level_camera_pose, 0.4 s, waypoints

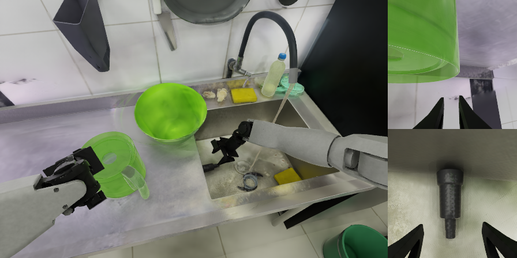R 119 802 452, -55 81 -18, -32 -1 95, 62. L -311 464 244, -52 67 54, -76 -6 -65, 16. Base. Head -12 52. Camera 652, 1 79 61, 100 -1 0
R530701363445581482468499595062 L422616311448567554424494435016 B500500500 E500500

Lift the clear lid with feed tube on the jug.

R531702362445581482468499595064 L423607312451576543434500425016
